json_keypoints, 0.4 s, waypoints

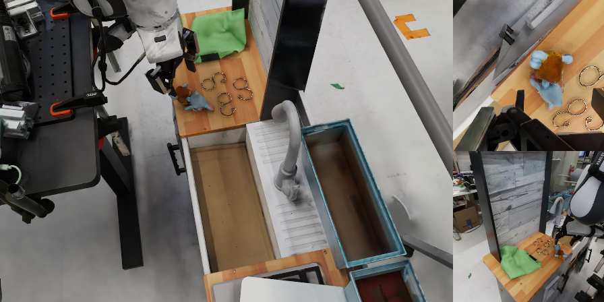R 521 -25 244, 12 0 -99, 67 74 8, 74. Camera 543 -573 941, 6 45 -89, 99 -16 -1
{"arm": {"points": [506.5, -25.3, 362.8, 488.9, -60.1, 239.9, 552.3, 9.5, 247.4]}}

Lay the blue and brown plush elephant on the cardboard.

{"arm": {"points": [497.2, -25.8, 365.0, 479.0, -58.0, 241.3, 547.4, 7.3, 250.8]}}
